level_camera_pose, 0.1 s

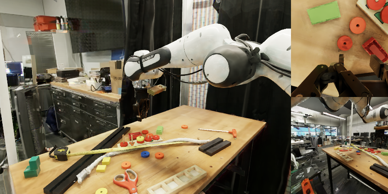R -27 316 872, -1 100 1, -48 0 -88, 45. Camera 407, -1 22 97, 100 3 0
R493579468499600501452500412045

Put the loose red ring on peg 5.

R495583471500600500449500414045
